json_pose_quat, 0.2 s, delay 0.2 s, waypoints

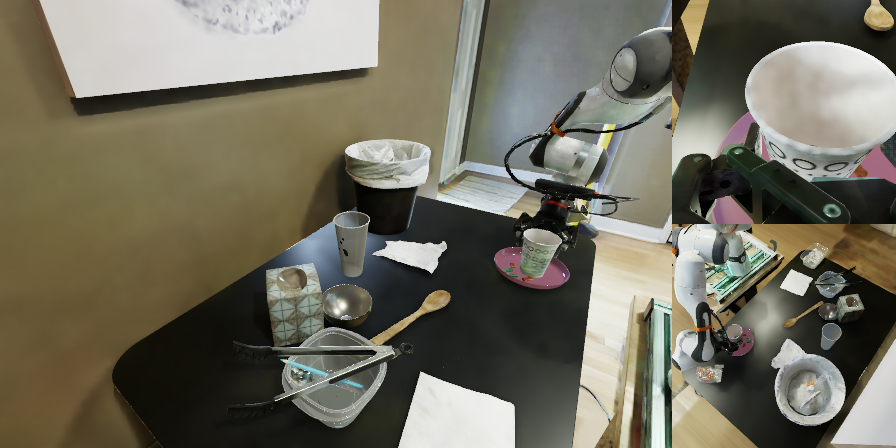R 322 -333 74, 0 87 -50, 100 0 0, 88. Camera 224 581 567, 60 -65 -47, -75 -66 -3
{"arm": {"position": [0.322, -0.333, 0.074], "rotation": [0.354, -0.613, -0.611, -0.356], "gripper": 0.088}}

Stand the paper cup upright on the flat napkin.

{"arm": {"position": [0.318, -0.328, 0.071], "rotation": [0.355, -0.612, -0.612, -0.354]}}
